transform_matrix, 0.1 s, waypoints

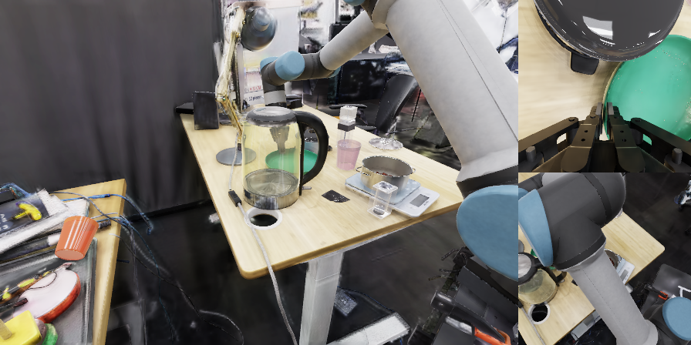R 653 156 35, -35 1 -94, -94 1 35, 5. Camera -94 521 394, 82 -31 -48, -36 -93 -2
matrix: -0.011 -0.937 -0.348 0.653 -1.000 0.009 0.007 0.156 -0.003 0.348 -0.937 0.035; gripper: 0.005

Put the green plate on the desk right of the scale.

matrix: 0.001 -0.938 -0.347 0.688 -1.000 -0.001 0.000 0.184 0.000 0.347 -0.938 0.052; gripper: 0.000
